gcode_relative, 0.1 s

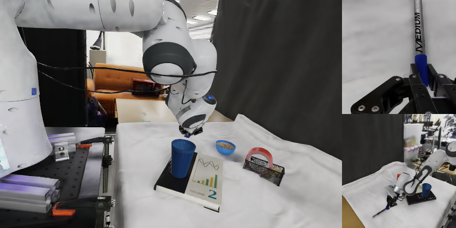R 623 406 18, 10 61 -79, 99 -17 0, 18. Camera 207 -447 429, 32 90 -30, 95 -29 14

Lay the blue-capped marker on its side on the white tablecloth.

G91 G1 X-0.7 Y-1.7 Z4.5 A0.0 B0.0 C0.0 S59.0
